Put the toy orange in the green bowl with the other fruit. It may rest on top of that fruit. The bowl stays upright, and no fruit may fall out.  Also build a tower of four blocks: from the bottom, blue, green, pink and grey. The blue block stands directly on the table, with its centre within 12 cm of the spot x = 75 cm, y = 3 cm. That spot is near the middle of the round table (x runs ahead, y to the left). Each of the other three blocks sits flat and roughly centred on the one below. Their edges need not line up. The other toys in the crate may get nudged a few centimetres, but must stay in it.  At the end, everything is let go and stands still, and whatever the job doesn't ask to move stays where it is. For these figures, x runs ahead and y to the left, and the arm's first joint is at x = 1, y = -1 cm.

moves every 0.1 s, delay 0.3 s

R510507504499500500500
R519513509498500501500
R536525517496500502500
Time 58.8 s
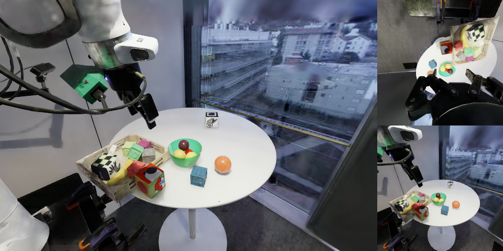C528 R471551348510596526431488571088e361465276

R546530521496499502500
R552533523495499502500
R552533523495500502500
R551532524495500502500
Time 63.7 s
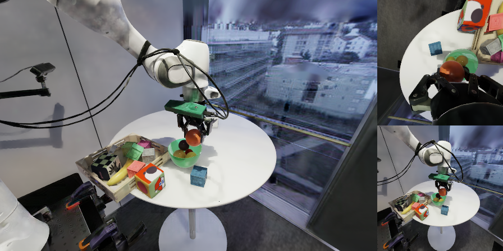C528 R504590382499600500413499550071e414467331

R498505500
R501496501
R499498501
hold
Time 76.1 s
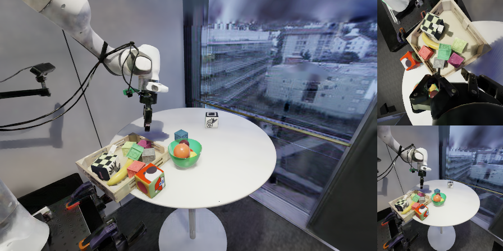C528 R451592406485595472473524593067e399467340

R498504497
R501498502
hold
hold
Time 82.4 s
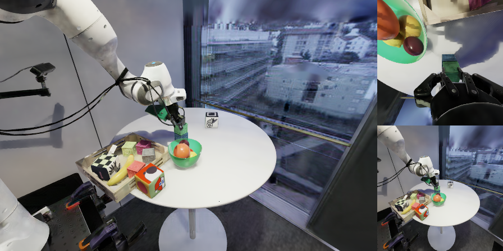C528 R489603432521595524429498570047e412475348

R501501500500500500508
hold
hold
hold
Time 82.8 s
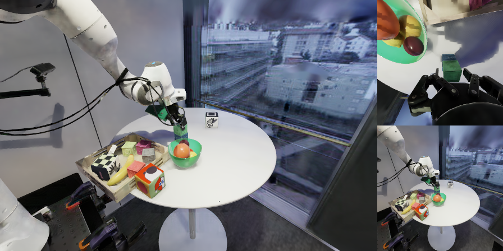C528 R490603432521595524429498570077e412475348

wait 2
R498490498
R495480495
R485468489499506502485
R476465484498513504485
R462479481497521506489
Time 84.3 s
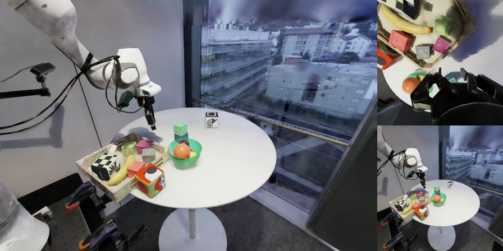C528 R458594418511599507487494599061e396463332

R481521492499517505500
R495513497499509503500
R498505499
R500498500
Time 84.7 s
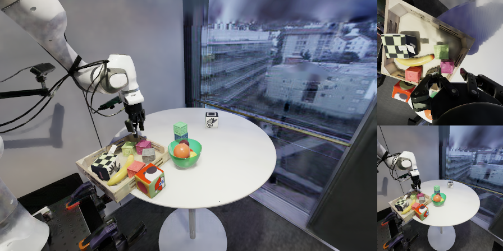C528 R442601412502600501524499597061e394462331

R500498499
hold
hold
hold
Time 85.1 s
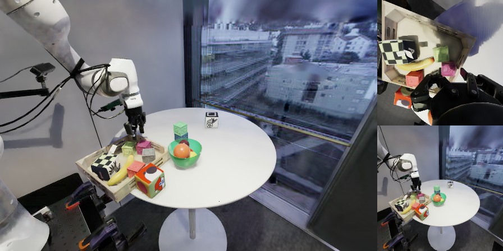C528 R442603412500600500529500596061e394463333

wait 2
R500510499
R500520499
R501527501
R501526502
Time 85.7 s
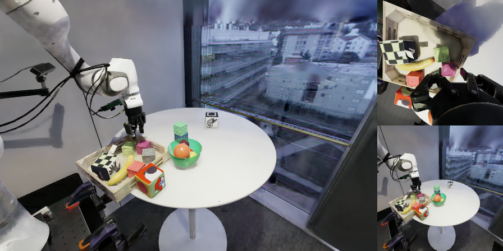C528 R441603412500600500529500596061e394463334

R501520502
R501517502
R501515502
R501513502
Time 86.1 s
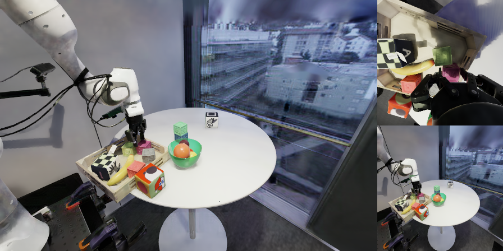C528 R441613411500600499528501596061e395466340

R501507502501500499460
R501503502500500500460
R500501501500500500460
R500501500500500500460
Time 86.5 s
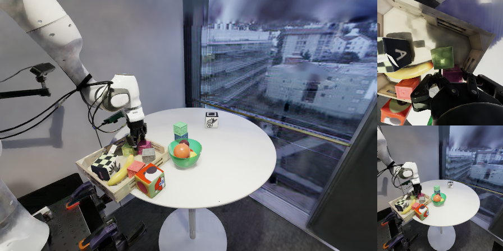C528 R441618411500600500528500596059e396468344

R500502500500500500460
R500501500500500500460
R500501500500500500460
hold
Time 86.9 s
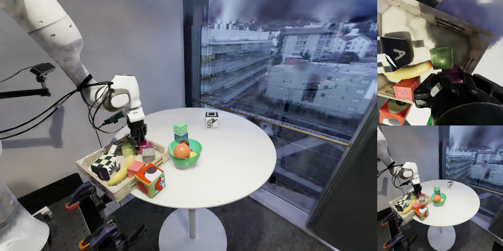C528 R441618411500600500528500596046e396468344

R500489500
R500476500
R502453501500502500490
R505439501500505500490
R520440509499508500490
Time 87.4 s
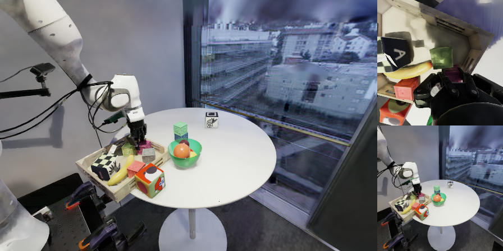C528 R441617412500600500528500596046e395467342

R534449517499511500490
R548465527499512499490
R552473529499512499490
R554480531499512500490
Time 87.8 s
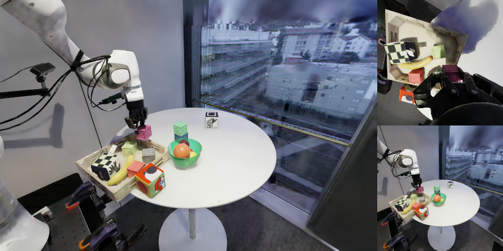C528 R446594414500600501537499593046e395462330

R555482532499512501490
R555486532499511501490
R555490532499511500490
R541502524500509500490
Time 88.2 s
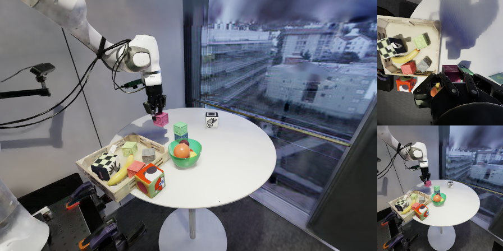C528 R467584426501600500553499585046e399467340

R527511516500507500490
R510508506500504500490
R504499503
R500494500
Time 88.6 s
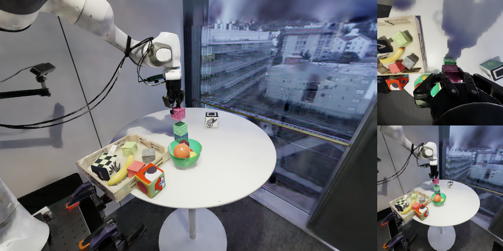C528 R486584437500600500564500577046e407478354

R500495498
R501498499
R500498499
R500498499
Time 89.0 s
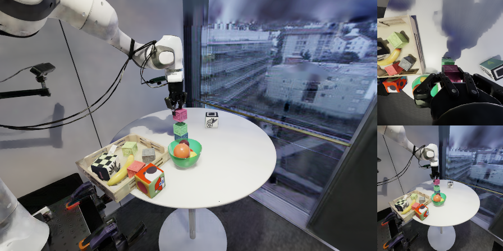C528 R488585439500600500566500575046e408480356

hold
hold
hold
hold
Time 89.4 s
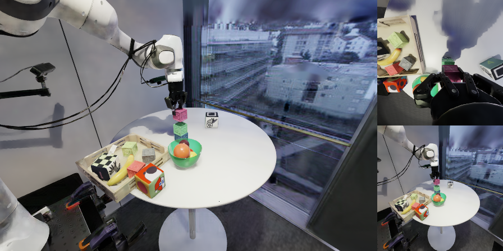C528 R488585438500600500566500575046e408480356

R500508501499500499490
R500515502497499498490
R501520503
R502517503
R502508501
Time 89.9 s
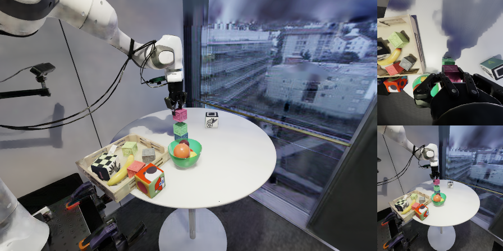C528 R488586438501600499566501575046e408480356

R501503501
R500502501501500501531
R500502501501500501531
R501501501501500500531
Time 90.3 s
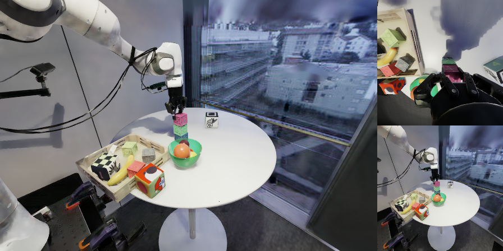C528 R488592439502600497566501575046e408483359

R500501502500500500522
R500501501500500500514
R501501500500500500505
hold
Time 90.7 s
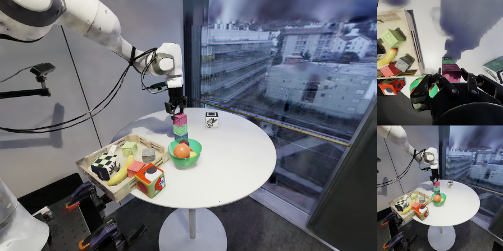C528 R488592439502600497566501575067e408483359

hold
hold
hold
R500487500
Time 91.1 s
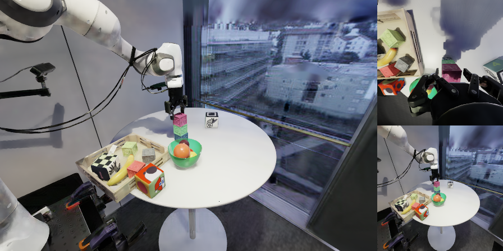C528 R488592439502600497566501575077e408482358

R499474501
R493455492500493501512
R487448483499487501512
R475473463500482501509
R466502449500479500500
R462529444501477499500
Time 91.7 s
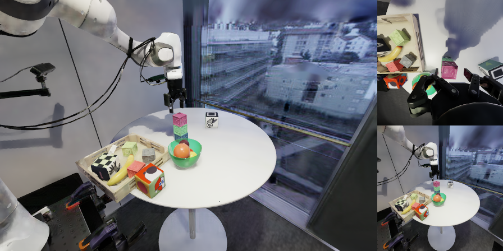C528 R487580438502600498560501580084e407478354

R464531448501477499500
R466531451501478501500
R467533452501478500500
R469536455502478500500
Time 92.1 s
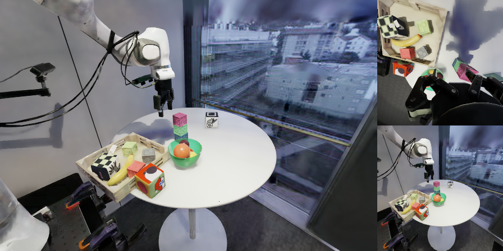C528 R474581419501600498532501595088e401466337

R469538456501478500500
R480535470501482500500
R488530483501487500500
R495516495501494500500
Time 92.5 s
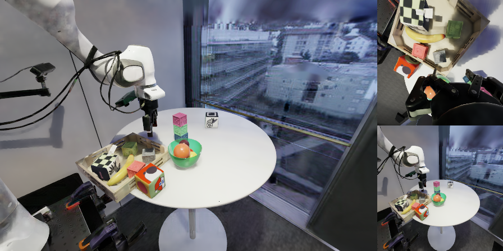C528 R461595400500600499500501600088e398461326

R498506498
R499498501
R499498500
hold
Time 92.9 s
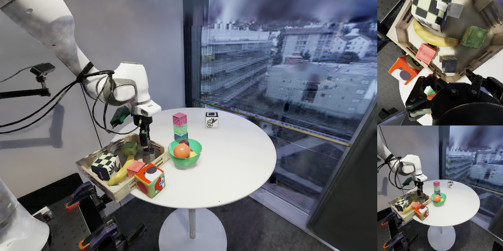C528 R456605393500600500485500599088e398461326

hold
hold
hold
hold
hold
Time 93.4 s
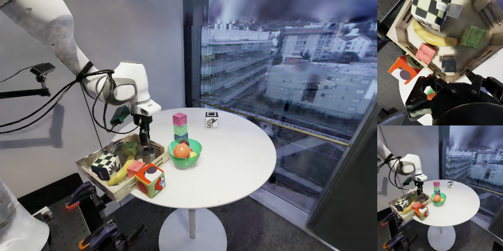C528 R456605393500600500485500599088e398461326

R499508499
R498517499
R499525500
R500527501
R501523502
R501520502
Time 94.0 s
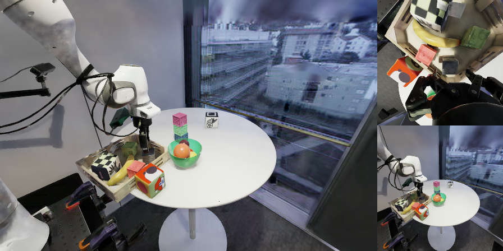C528 R456609392500600500485500599088e399462329

R501516502
R501513501
R502507501500500500460
R502503501500500500460
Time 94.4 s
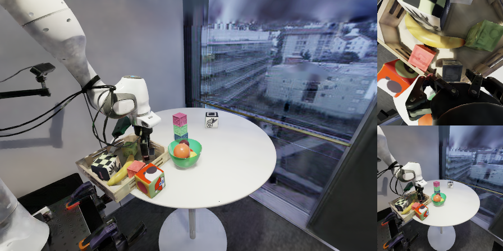C528 R455618392500600500485500599088e401465336

R501501502500500500460
R501501501500500500460
R501501501500500500460
R501501501500500500460
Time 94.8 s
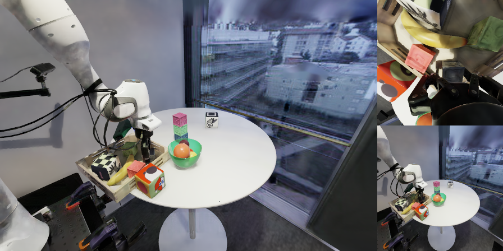C528 R455620393500600500485500599071e402467339

R501501500500500500460
R501501500500500500460
R501501500500500500460
R501490500500500500460
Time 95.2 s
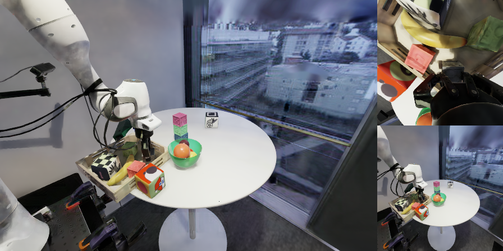C528 R455620393500600500485500599046e402467339

R501479500
R501459501500498500490
R500446501500495500490
R510445512500490500490
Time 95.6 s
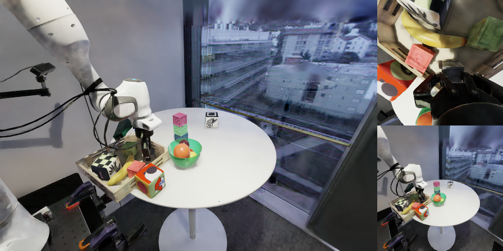C528 R456618393500600500485500599046e401466337

R520452522499486500490
R529462533498484501490
R531465535499484501490
R532467537500484501490
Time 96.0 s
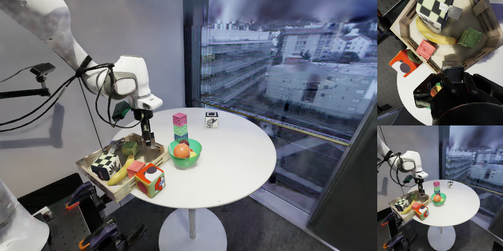C528 R459598397501600501474499596046e398460324

R533468537500484500490
R533470539499484500490
R534471540499484501490
R534474540499485501490
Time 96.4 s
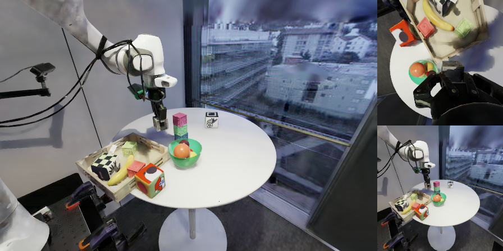C528 R472583412501600500451500587046e400463331

R535477539500485501490
R525493529500488501490
R518505520500492501490
R508507508500496500490
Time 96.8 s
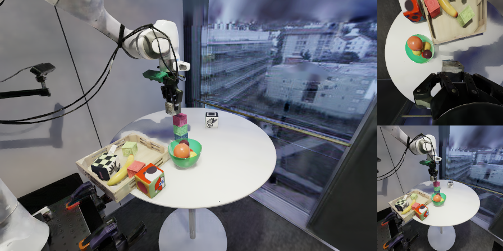C528 R485573428501600500432501573046e406470343

R503499503
R499494498
R499496497
R499499498
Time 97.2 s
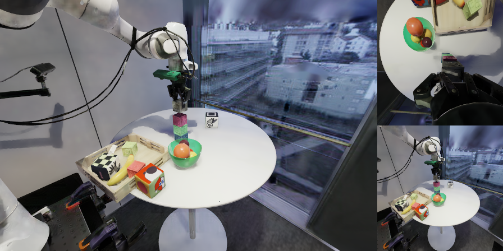C528 R492574436500600500425500566046e412477350

hold
R500498499
hold
hold
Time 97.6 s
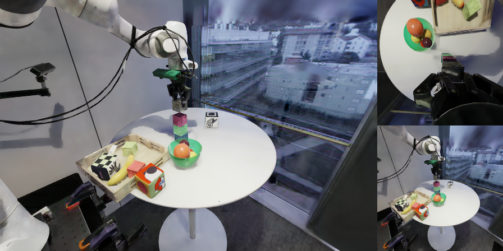C528 R492573435500600500425500566046e411476350

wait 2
R501507500
R501515500
R501519500
R501517501
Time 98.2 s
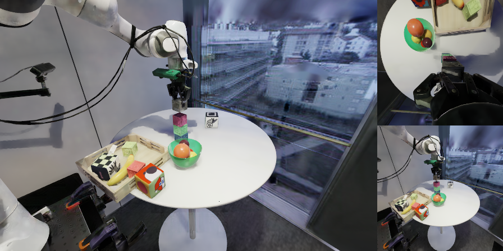C528 R491573435500600500425500566046e411476350

R500508501
R500504501
R500502501500501500531
R500502501500501500531
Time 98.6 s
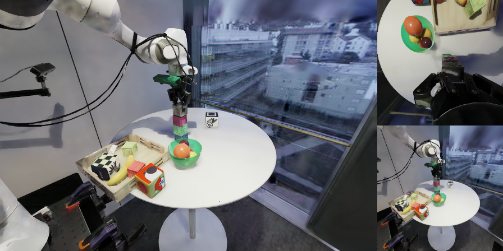C528 R492579435500600500425500566046e412477351

R501502501500500500531
R501501501500500500522
R501501501500500500514
R500500501500500500505
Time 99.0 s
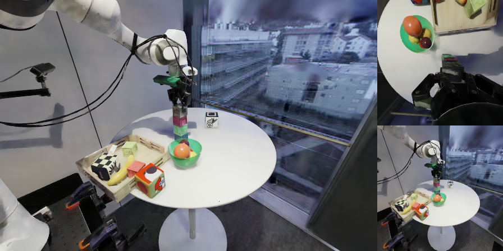C528 R492580435500600500425500567058e412477351

hold
hold
hold
R500489500
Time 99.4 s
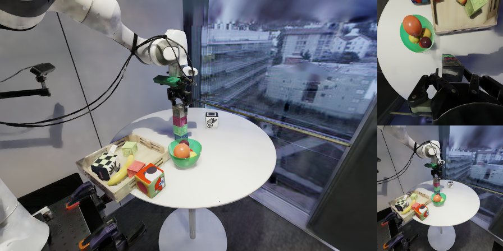C528 R492580435500600500425501567077e412477351

R500477500
R498457497
R496446494
R483458479
R471475466
R470495464
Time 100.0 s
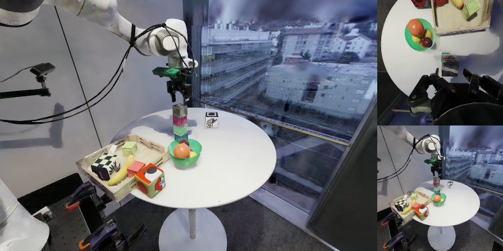C528 R492568435500600500425500566077e410475348

R478498473
R491502487
R498503496
hold
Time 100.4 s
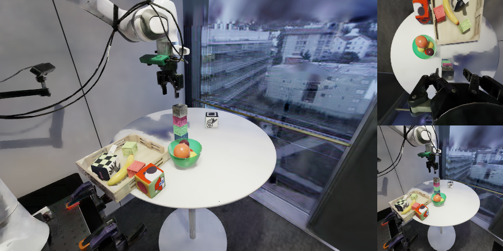C528 R482558424500600500425500566077e404466336

hold
hold
hold
hold
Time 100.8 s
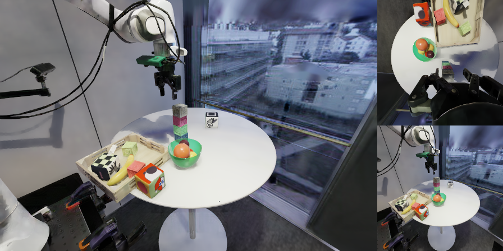C528 R480559422500600500425500566077e402464333

hold
hold
hold
hold
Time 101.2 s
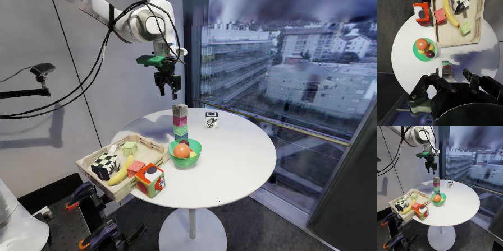C528 R480559422500600500425500566077e402464333

hold
hold
hold
hold
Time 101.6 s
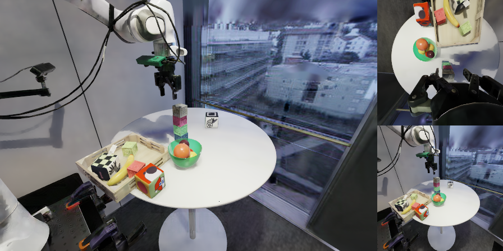C528 R481559422500600500425500566077e402464333

hold
hold
